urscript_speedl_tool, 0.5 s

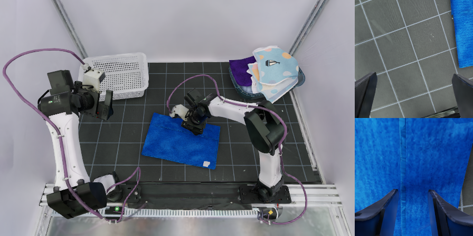R 76 914 468, -31 95 7, 23 0 97, 36. L -292 667 435, 22 73 64, 94 0 -33, 86. Camera 949, -1 86 50, 100 1 0

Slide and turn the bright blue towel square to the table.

speedl(in_tool([-0.001, -0.001, 0.001, 0.00, 0.00, 0.00]), a=5) # right
rq_move(149) # right
speedl(in_tool([0.000, 0.000, 0.000, 0.00, 0.00, 0.00]), a=5) # left
rq_move(0) # left
